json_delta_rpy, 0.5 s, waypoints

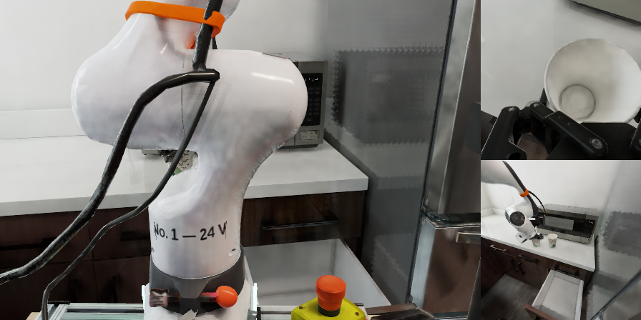R 606 124 70, 55 34 -76, 52 -85 -1, 88. Camera -445 -66 443, 94 2 -34, 2 -100 -1

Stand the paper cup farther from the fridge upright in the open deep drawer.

{"arm": {"position": {"x": -1.2, "y": -0.9, "z": 2.7}, "rotation": {"roll": -0.1, "pitch": -0.2, "yaw": 0.2}}}
